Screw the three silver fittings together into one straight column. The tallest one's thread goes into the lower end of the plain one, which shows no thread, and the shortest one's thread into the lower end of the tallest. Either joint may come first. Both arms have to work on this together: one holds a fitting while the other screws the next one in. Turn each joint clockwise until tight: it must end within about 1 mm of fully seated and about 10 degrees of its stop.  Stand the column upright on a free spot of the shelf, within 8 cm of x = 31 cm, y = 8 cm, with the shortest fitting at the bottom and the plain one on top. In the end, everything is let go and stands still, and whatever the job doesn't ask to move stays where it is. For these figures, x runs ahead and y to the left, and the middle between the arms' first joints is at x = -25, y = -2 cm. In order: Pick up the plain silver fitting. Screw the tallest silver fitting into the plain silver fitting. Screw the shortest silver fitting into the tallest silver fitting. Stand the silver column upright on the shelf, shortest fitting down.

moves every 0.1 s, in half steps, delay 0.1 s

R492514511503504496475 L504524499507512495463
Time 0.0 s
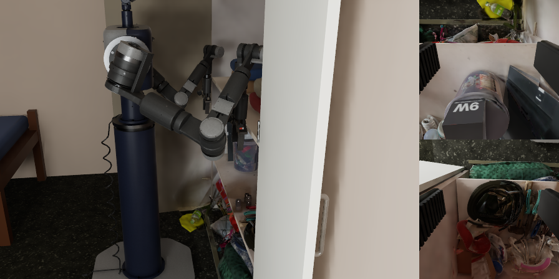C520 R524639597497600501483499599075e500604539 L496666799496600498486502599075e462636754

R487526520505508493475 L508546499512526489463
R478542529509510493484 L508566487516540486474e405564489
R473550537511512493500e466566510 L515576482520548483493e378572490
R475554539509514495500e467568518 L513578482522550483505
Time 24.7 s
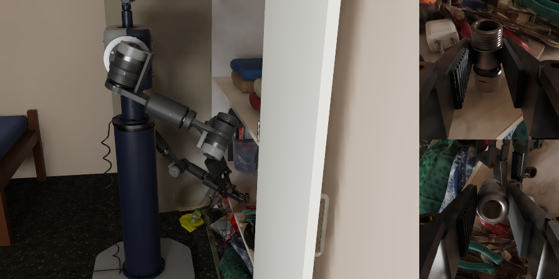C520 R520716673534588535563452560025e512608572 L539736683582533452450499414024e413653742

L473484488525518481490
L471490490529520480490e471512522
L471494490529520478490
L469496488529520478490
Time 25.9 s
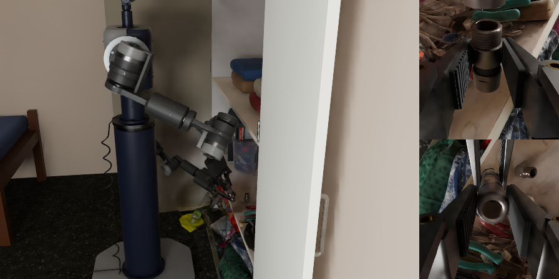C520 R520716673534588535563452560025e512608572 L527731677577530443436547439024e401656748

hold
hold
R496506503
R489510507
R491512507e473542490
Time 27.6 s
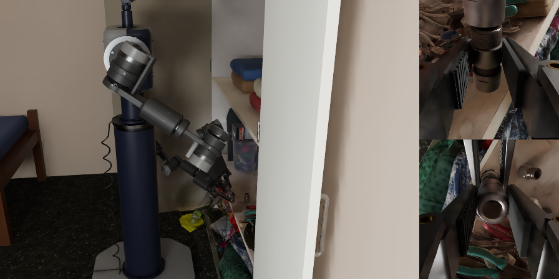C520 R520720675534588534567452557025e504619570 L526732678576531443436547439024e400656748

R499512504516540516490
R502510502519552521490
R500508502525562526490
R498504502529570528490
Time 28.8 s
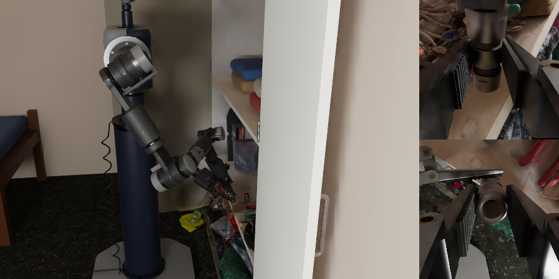C520 R522721676535587534559508420025e476645568 L527731678577530443436548440024e401657749

R494502501529570528490e460522509
R494502503529570528490e468518510
R498500502529570528490
R496500501529570528490
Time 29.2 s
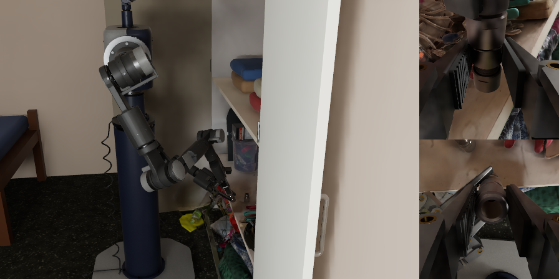C520 R522721676535587534504535406025e467650570 L527731677576530443436548440024e401657749

R494502503529570528490
R496502503529570528490
R500500500500500500490
R500500500500500500490
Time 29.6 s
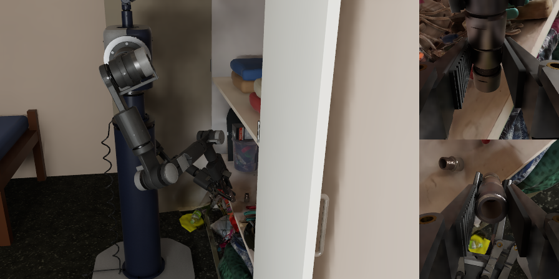C520 R521722675534588534458547422025e462653572 L526731677576530443436548440024e401657749

R505500495509524509490
R498500502504508503490
hold
hold
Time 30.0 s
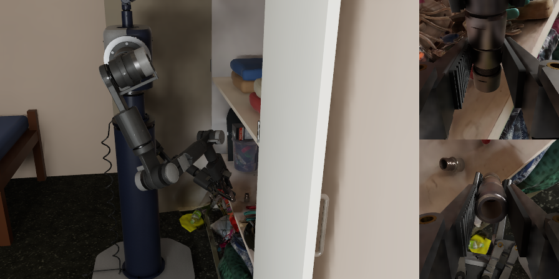C520 R522721675535587534453548426025e462653572 L527731677576530443436549440024e401657749

hold
hold
R498498500507516507490
R498494498512532514490
R498496498514538514490e509496495
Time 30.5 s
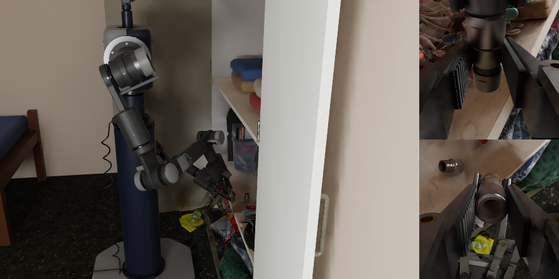C520 R522721675535587534446548431025e462653571 L527731677576530442436549441024e401657749

R500498502516538514490e513494494
R500500500507518507490
hold
hold
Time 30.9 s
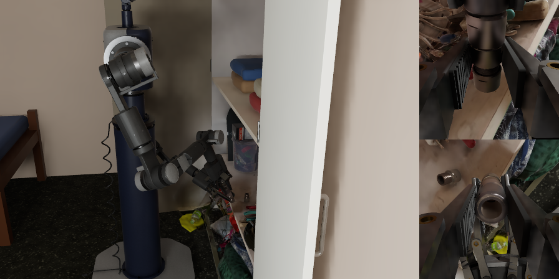C520 R521722674534588533429547448025e462652571 L526731677576530442436548440024e400656748

hold
R500500500507518507490
R500500500514534514490
R498500502516540516490e504498499
R498500502516540516490e513494494
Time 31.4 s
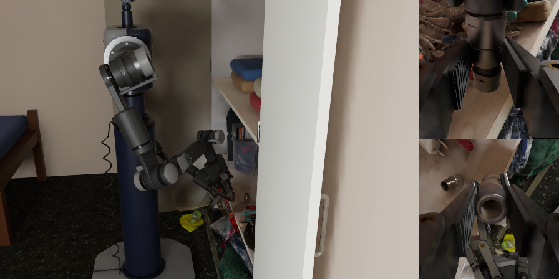C520 R521721674534588533419546463025e461653572 L526731677576530442436548440025e400656748

R500500500514536514490
R500500500514538514490
R498500502509522507490e504498499
hold
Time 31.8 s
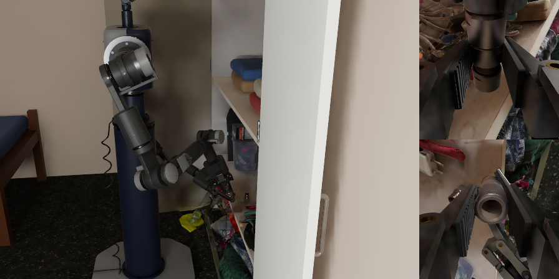C520 R521722674534588533409539490025e461653572 L526731677576530443436548440024e400656748

hold
hold
hold
L500500500500500500518
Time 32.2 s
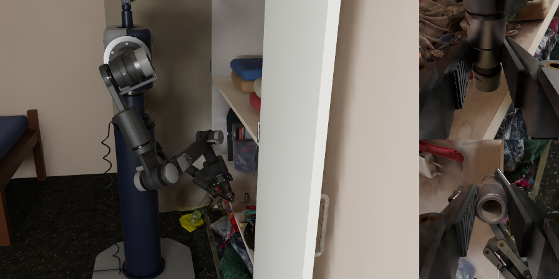C520 R521722674534588533408539492025e462653571 L526731677576530442436548440024e400656748

L500500500500500500518
L500500500500500500516
L500500500500500500505
hold
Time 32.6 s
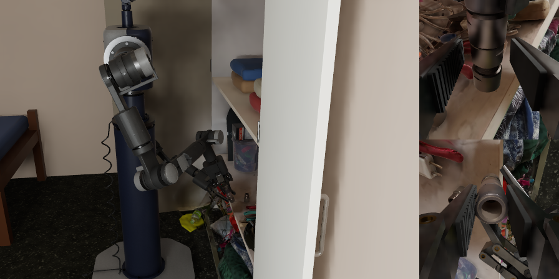C520 R520722674534588533408539493025e462653571 L526731677576530443436547440040e400656748

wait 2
R498494498491478493490
R497488496484458486490
R499482490473434474490 L491496507
R498482488464414465490e587444465 L480492513
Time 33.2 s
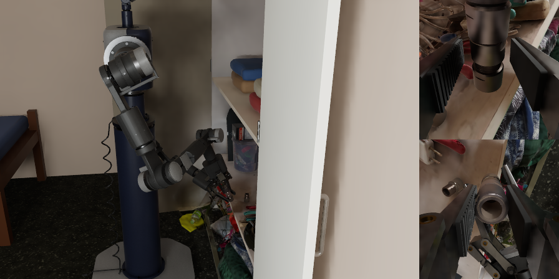C520 R519720675533588534417544467025e467649569 L526730677576530443436548439040e399657749

R500480488465410463490e591436468 L480492528498498502500
R500480484463408463490 L477498537495496505500
R506478489463410463490 L494508542492494511500e486512545
R507476491465410463490 L514516544486490516500e506514545
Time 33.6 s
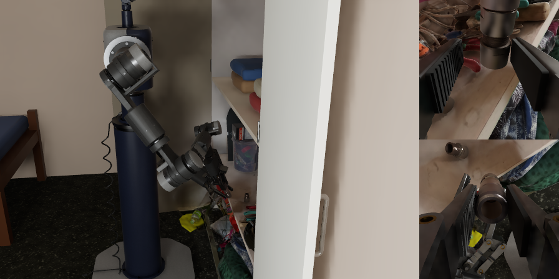C520 R517716674533588535475544414025e484638564 L522729682577530443436543436041e395658754

R508480497465408463490 L523514541486492516500
R514484500465408463490e555446509 L525516540486492516500
R514488502465410463490e547452512 L529514540486490514500
R510492501464412465490 L527516540486490516500
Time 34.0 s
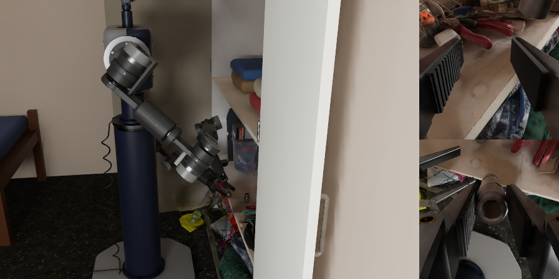C520 R518713672533588534550514415025e498625564 L527732692577534446437526427041e397660762

R508494501465410463490 L527516538486490516500
R508496499465410463490e529464512 L529516540486490514500
R506498499465410463490e517478508 L529516536486492514500
R502500500466410465490 L532520535488492517500
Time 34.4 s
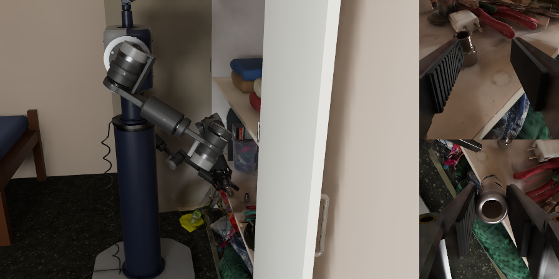C520 R519712672534588534592476470025e507615568 L533736699577537447441508420041e402661767

R502498500464410465490 L532516516493494509500e531498496
R508496499465410463490e518474515 L528510502498498502500e530496474
R506496501470426470490e500500500 L519508492
R498500500479446479490 L515506490
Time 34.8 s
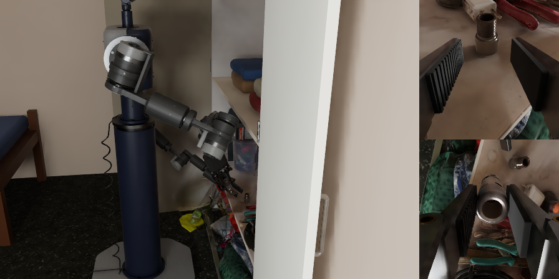C520 R520711673534587534580454538025e512607572 L537740703576540449444501417041e408661768

R500500500489470488490 L509502493
R504498499e497504496 L504498499
Re493512493
hold
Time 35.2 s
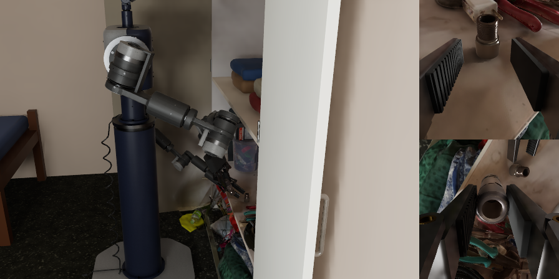C520 R520711673534587535563452560025e513606572 L539741702576540449444500417041e411661766

hold
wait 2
L509502491
L520506485498500502500
L525506481
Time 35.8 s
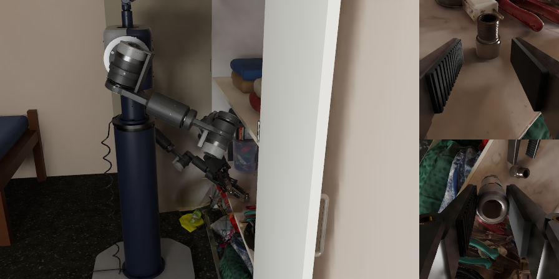C520 R519711673534588535564452560025e512606572 L541742701576540449444500417041e412661765

L527508481
L522508483
L520506487
L511502491500500500488
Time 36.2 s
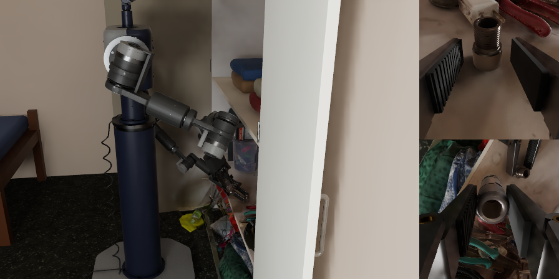C520 R519711673534588535564452560025e512607572 L545744698576540448444499417041e419659760

L507500495500500500488
L502500498500500500471
L500498498500500500481
L500500498500500500484
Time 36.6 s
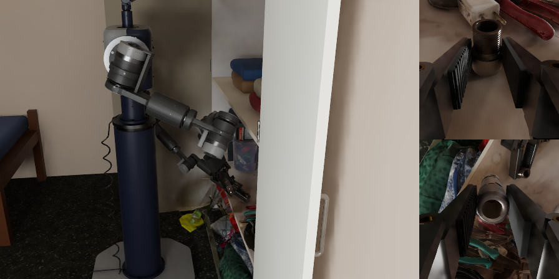C520 R519711673534588535564452560025e512607572 L546744697576540448444499417025e422658759

L500500500500500500484
L500500500500500500484
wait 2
L500492500
L500486500
L494484497
L489480492
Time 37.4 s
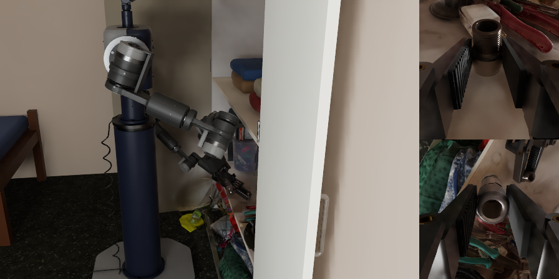C520 R519711673534588535564452560025e512607572 L548740697576539448444499417025e420659760

L474482480511506491490
L464484471522512483490
L458492464525514479490
L458496464527516477490
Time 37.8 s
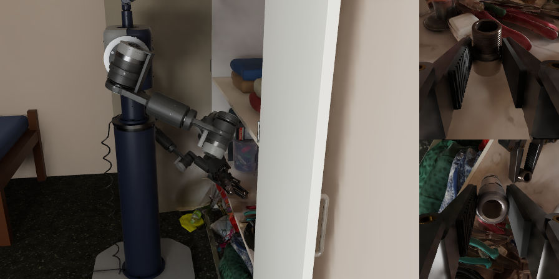C520 R519711673534588535564452560025e512607572 L542737693576539448439515422025e413659759

L460498464527516479490
L460498464527516477490
L466496469520512483490
L471496476516508488490
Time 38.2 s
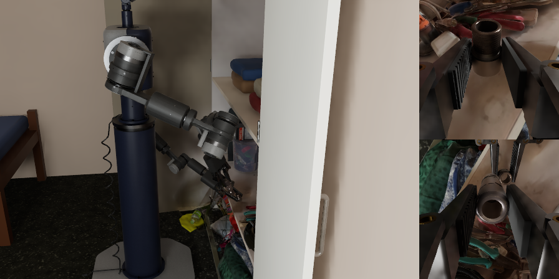C520 R519711673534588535564452560025e512607572 L534737686576537447435541436025e407658754

L482490483509506493490
L489486490
L494492497
hold
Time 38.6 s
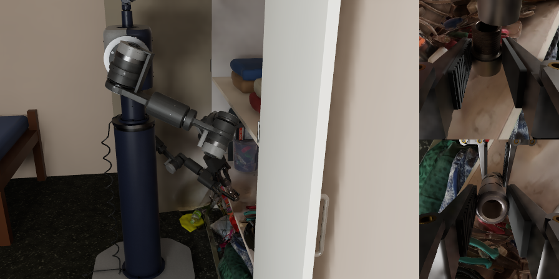C520 R519711673534588535564452560025e512607572 L531734682576536446435547440025e403658752

hold
hold
R506498503
R509496505
R509498505e482530485
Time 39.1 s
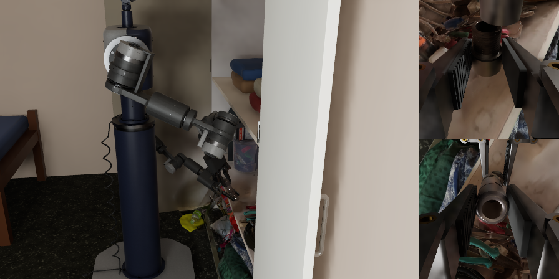C520 R519711673534588534564452560025e512607572 L531734682576536446435547440025e403658752

R506502503e472544480
R498504502
hold
hold
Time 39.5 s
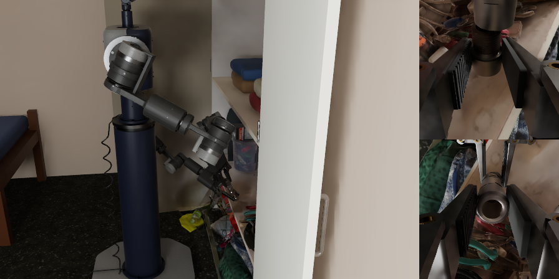C520 R520712674533588534564452560025e509612570 L531734682576536446435547440025e403658752

hold
R504498503
R508496503
R506498503e487520492
Re485522492
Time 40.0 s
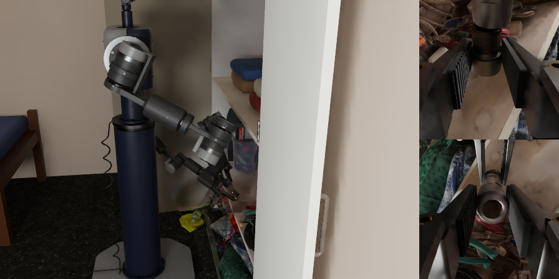C520 R522711674534588534563452560025e509612570 L531734682576536446435547440025e403658752

hold
hold
hold
hold
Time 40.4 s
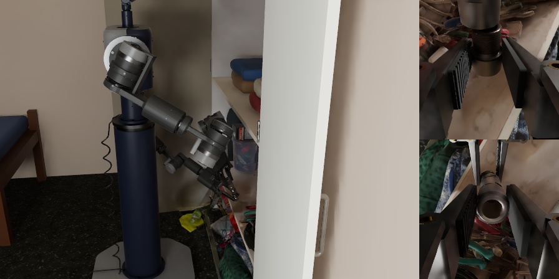C520 R522710675534587535563452560025e508614569 L531734682576536446435547440025e403658752

R500500498
R501502496
R498502498e481526489
R498504498e475532489
R496508501
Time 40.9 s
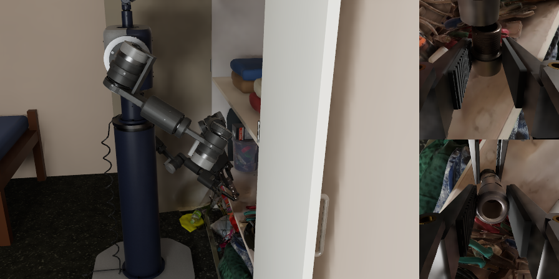C520 R522711674534587535563451561025e506616568 L531734682576536446435547440025e403658752

R500510502
R504510503
R504510503e486520500
R502506502e486520498
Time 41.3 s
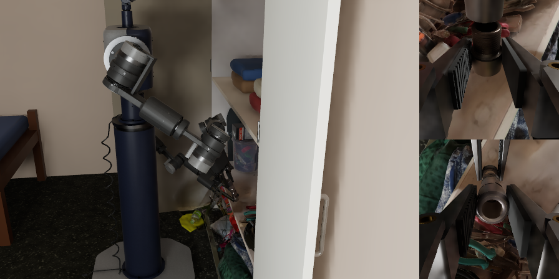C520 R522712674534588534564452560025e504618567 L531735683576537446435547441025e403658752

R498504502
hold
hold
hold
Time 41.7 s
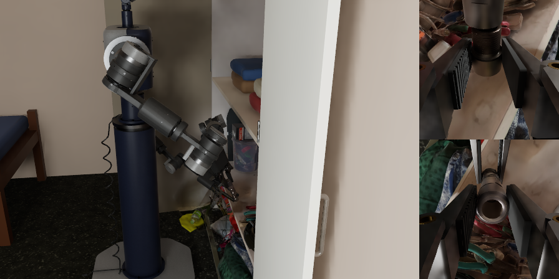C520 R522713675533587535564452560025e503621567 L531735684576537447435547441025e403658752

hold
R498500500502504502490
R494500501502506502490
R494500501504510503490
R492502503505516505490
R494506503507516507490
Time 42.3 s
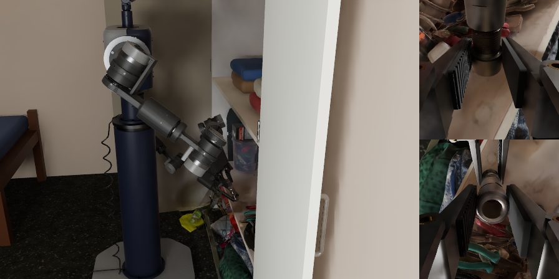C520 R521713675534587535569452554025e501622567 L531735683576537446435547441025e403658752

R497506506507514507490
R500504500503508504490
hold
hold
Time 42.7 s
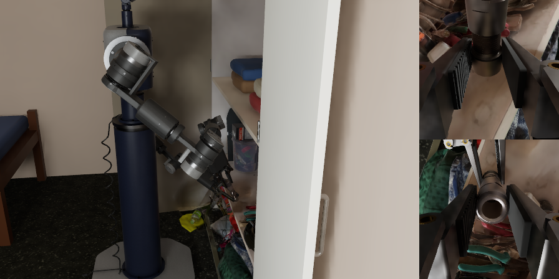C520 R521714676534587535574452547025e500624567 L531735683576537446435548441025e403658752

hold
R500504502502506502490
R502508502503512504490
R501510504507522509490
R503510504513530512490
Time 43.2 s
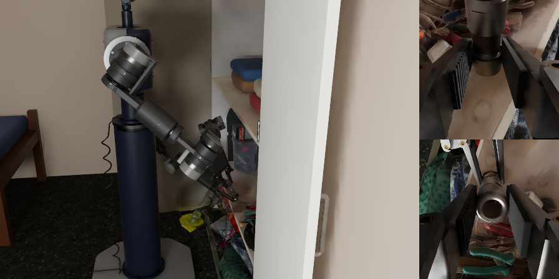C520 R521714677534587535579454540025e498626567 L531736684576538447435547441025e403658752

R504508503516542516490 L501498496
R500508500519554521490 L501498496
R498504502525562524490
R496502501529568528490 L500496498
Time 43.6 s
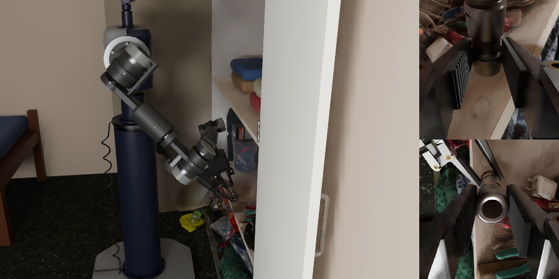C520 R522715677534587535593463502025e492633568 L531736684576538447435547441025e403658752

R496504499528570530490 L500496498
R498504500529572528490
R496502501529572528490 L499498496
R494504501528570530490e460530509 L499498496
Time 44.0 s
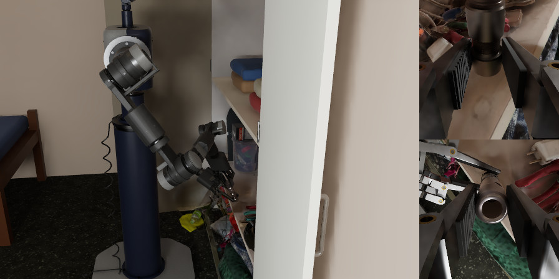C520 R523715677535587535583489446025e481642568 L531736684576538447435547441025e403658752

R496502503528570530490e466524510 L500496498
R498502500527568528490 L500496498
R496502501527570528490 L501496496
R494504501529572528490 L501498496
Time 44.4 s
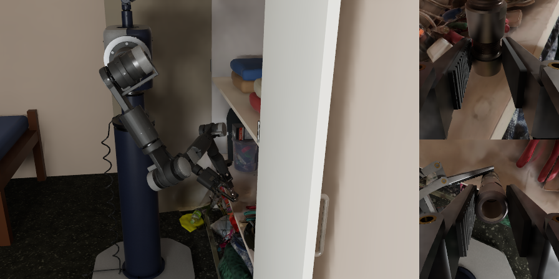C520 R523715677534587535541519411025e472648570 L531736684576538447435547441025e403658752

R495500505529572528490e468518512
R494502503528570530490e478512511
R502500500527568526490
R498500502529570526490
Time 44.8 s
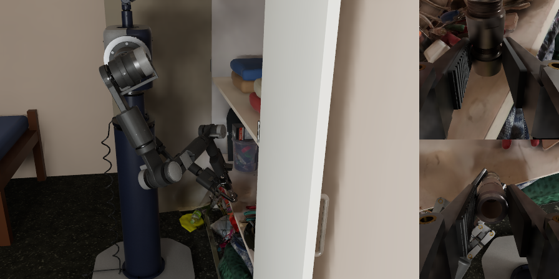C520 R522716676534588534482541411025e464652573 L530736683576537446435547440025e402658752

R495500505529570528490
R498500500527568528490e508496497
R500498502529568526490e509496495
R502500500527568526490
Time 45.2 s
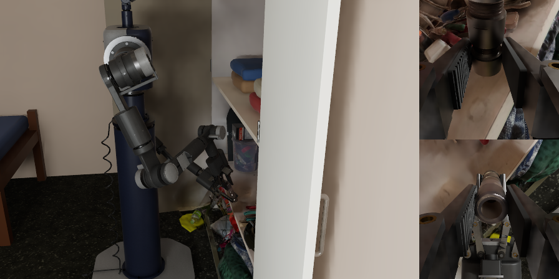C520 R522717676534588534429547447025e461653574 L530736683576538447435547441025e402658752

R500500498527570528490
R500498502529570528490e504498499
R500500502514538514490e508496497
R500500500500500500490
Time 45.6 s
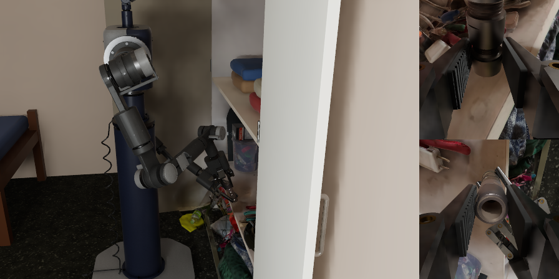C520 R522717676533588534407537496026e461654574 L530736683576538447435548441025e402658752

R500500500500500500490
hold
hold
hold
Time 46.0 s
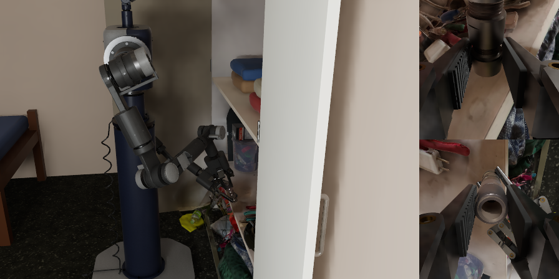C520 R522717676533588534407536497026e462653574 L530736683576538447435547441025e402658752

hold
R498496500505514505490
R496494497511526510490
R498496498513530512490
R500498500513532512490
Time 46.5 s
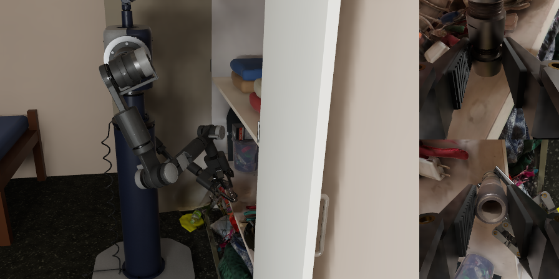C520 R522717676534588533406532510026e461653574 L530736683576537446435548441025e402658752

R502498500507518507490
hold
hold
hold
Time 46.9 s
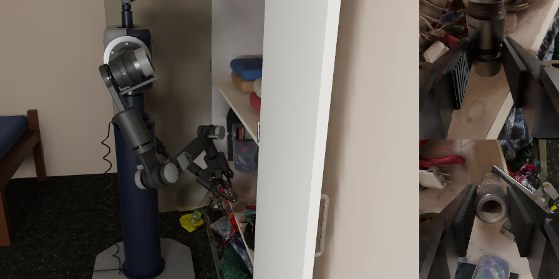C520 R521717676533588534406527522026e461653574 L529736683575537446434547441025e402658752

hold
R500500500500500500525
R500500500500500500525
R500500500500500500521
R500500500500500500505
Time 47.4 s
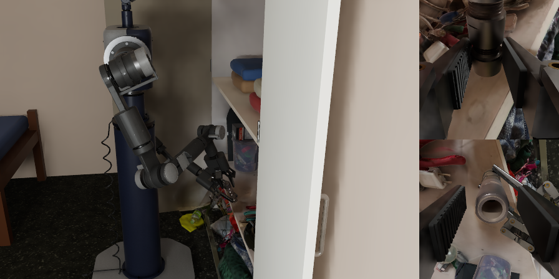C520 R521716676534588534406527523046e461653574 L529736683575538446434547441025e402658752

hold
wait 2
R495486495
R487472490
R484460486e484506496
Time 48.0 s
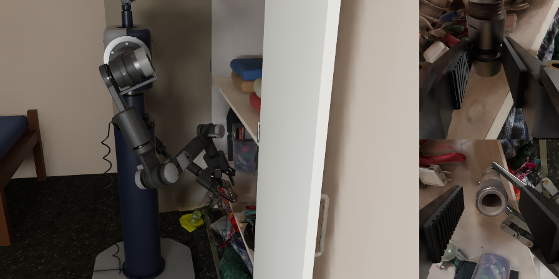C520 R521714676534588534406527523048e461653573 L529736683575538446434547441025e402658752

R482454481e480506497
R485464488 L505500511498496502490
R491474493 L511502522494492503490
R497488496 L519504539487488506490
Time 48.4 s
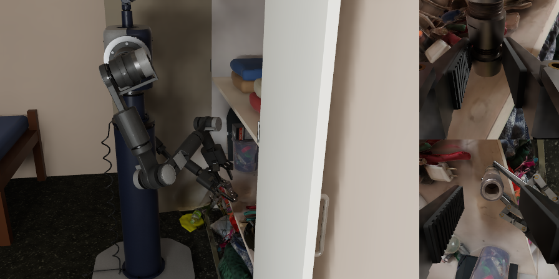C520 R518706673534588534407528523048e459654572 L530736684576537447435546439025e403658752

L523508554482484512490e506506519
L529508566480480513490
L533510573480478513490
L534510575478476513490
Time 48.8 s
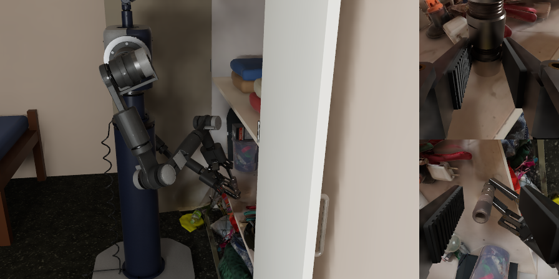C520 R518705672534587534407528523048e459654572 L535737695580537452441530425025e404659755

L534510577478476513490
L534510577478476515490
L534510577478476513490
L530510561485482510490
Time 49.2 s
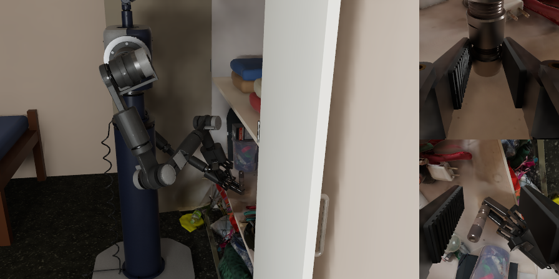C520 R518705672534587534407528523048e459654572 L542740711584539461455509411025e406659758

L522514547489488509490
L514516530494494503490e519496492
L508520517e522494483
L503518508
